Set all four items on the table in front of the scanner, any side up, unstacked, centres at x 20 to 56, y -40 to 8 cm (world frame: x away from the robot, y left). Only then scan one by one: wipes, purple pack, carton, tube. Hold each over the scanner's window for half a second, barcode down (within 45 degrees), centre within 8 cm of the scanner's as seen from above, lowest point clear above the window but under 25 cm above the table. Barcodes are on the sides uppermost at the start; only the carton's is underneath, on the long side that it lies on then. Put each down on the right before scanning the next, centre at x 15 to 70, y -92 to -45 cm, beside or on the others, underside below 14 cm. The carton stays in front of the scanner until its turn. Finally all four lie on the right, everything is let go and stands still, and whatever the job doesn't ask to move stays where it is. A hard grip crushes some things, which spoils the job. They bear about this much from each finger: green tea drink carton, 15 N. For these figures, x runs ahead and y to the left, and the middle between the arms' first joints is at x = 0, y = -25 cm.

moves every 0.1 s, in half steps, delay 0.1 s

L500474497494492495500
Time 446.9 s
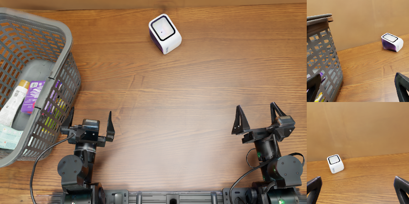C571 R565674308487497599598515514101 L448679306505508600597525494101

L500450497487484490500
L494402495487470485500
L481368493488456481500
L464364494488444478500
L449368496488436475500
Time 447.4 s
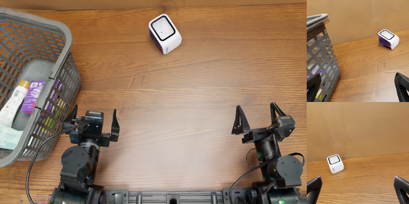C571 R565674308487497599598515514101 L452670305500524597598520495101

L434380500491434472500
L426386502494434472500
L421402505495438470500
L418414508496442472500
L415428508496446472500
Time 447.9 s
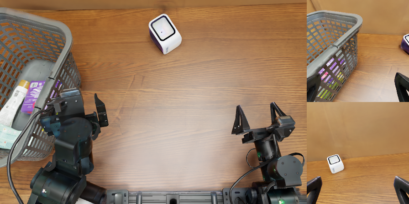C571 R565674308487497599598515514101 L441652305470542586595512527101

L420436509494450472500
L424442513494456472500
L428446518494458472500
L430450516494460472500
L430450516495460473500
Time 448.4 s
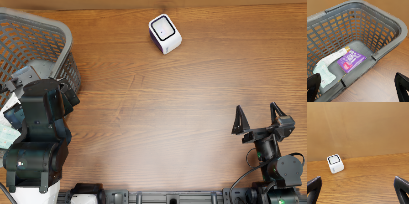C571 R565674308487497599598515514101 L421642306448559561579506561101

L431452515496464475500
L440458514498468479500
L451462514501474482500
L461466512502478486500
L466472509503480489500
